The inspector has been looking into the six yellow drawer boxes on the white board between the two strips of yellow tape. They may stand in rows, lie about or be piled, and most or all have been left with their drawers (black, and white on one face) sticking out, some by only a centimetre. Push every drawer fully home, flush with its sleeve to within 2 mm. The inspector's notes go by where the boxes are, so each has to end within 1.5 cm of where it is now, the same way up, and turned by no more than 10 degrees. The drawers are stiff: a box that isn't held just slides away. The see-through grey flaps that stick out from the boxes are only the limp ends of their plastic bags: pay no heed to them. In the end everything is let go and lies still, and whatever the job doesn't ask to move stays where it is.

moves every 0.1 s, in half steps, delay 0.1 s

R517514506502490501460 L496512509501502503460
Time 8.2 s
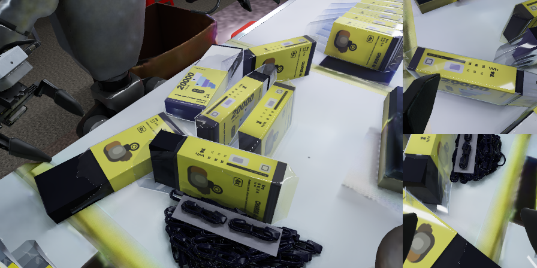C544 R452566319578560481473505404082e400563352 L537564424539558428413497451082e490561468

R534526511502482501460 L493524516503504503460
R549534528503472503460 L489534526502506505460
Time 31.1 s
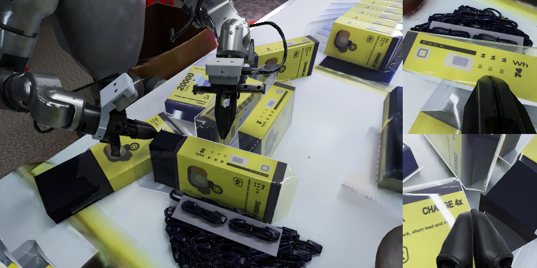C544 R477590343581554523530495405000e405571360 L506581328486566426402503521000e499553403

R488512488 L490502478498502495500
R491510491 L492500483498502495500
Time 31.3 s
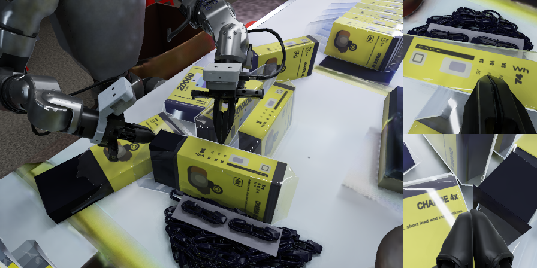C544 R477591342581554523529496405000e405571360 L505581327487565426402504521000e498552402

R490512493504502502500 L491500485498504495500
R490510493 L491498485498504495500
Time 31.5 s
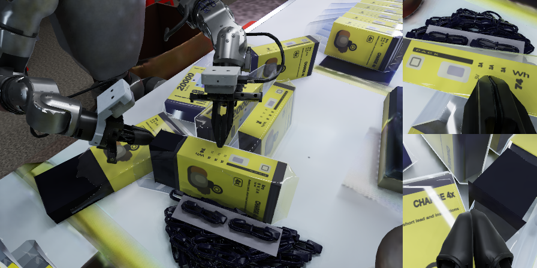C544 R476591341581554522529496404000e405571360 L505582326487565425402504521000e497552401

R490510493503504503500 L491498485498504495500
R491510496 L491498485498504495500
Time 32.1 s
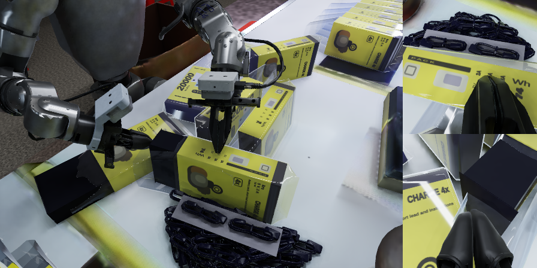C544 R476592340581554522528497404000e404571360 L504583324487565425402505522000e496551399

R493506501 L494494495
R495506502 L494492495
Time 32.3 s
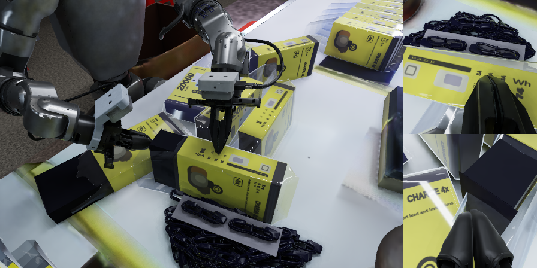C544 R475592340581555522527497404000e404571360 L504583324487565425403505522000e496551399

L497494497
L496496498
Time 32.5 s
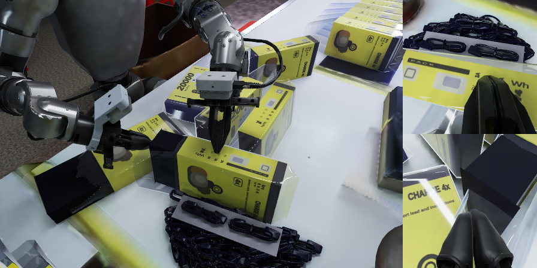C544 R475592340581555522527498404000e404571360 L504582324487565425403506523000e496551399

L498498499
hold
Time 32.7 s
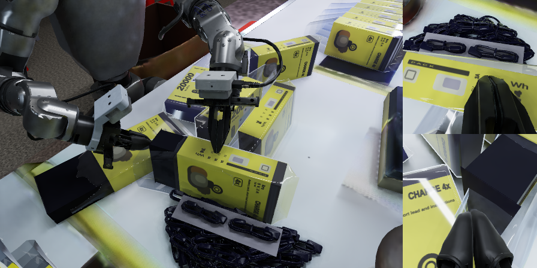C544 R475592340581555522527498404000e404571360 L503582323487564425403507523000e496550399

hold
hold
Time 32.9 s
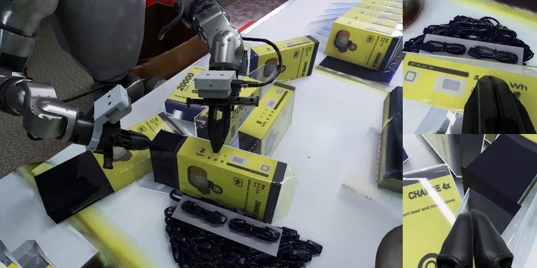C544 R475593340581555522527498404000e404571360 L503582323487565425403507523000e496551399

R503500497 L497512501
R508500497 L493524501
R509500495 L491548516510498502500
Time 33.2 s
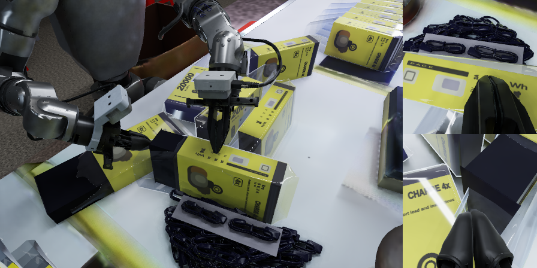C544 R475592339581555522528498404000e404571359 L503583323487565425403507523000e496551399

R508500497 L491566529521498507500
R506500496 L491576540528496510500
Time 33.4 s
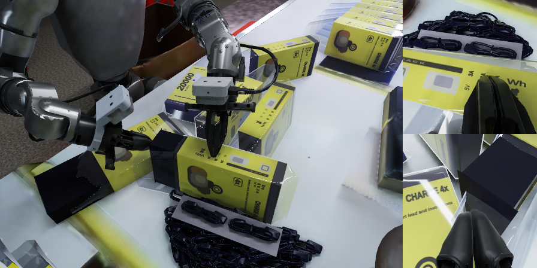C544 R476592339581555522528498404000e405571359 L502585323486564425403507524000e496552399

R528496486498502499500 L495572540526494510500
R547494477496502498500 L498566539525492509500
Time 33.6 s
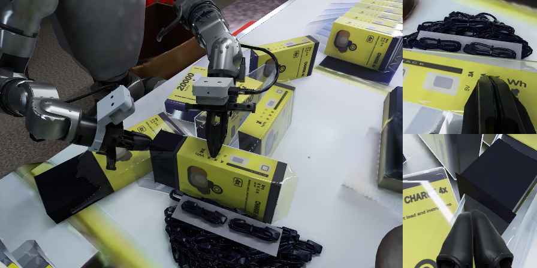C544 R477592339581555523528498404000e407571358 L502585323485564425403507524000e495552399

R553494474495502498500 L499566537525492509500
R543494478495502496500 L499566537525494509500
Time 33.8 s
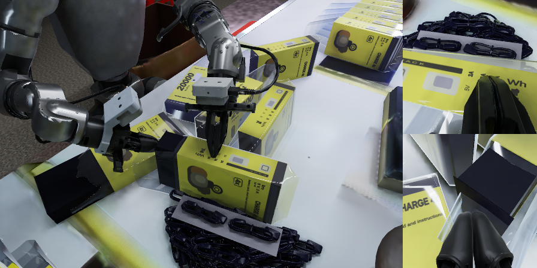C544 R482592337580555523528499404000e410571356 L502585323486565425403507524000e495552399

R537494481495502496500 L499566537525494509500
R534494482495502496500 L499566537523494508500
